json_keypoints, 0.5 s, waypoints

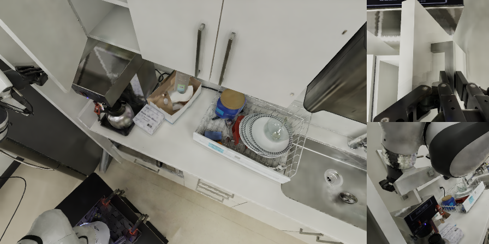R 409 479 568, 87 17 -46, -18 98 2, 16. Camera 338 -293 1185, 34 29 -89, 64 -77 -1
{"arm": {"points": [304.2, 458.1, 622.7, 412.2, 460.8, 567.3, 405.6, 496.6, 568.1]}}

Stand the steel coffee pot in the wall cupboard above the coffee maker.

{"arm": {"points": [300.8, 460.6, 622.8, 411.3, 452.9, 569.8, 402.8, 503.6, 569.8]}}
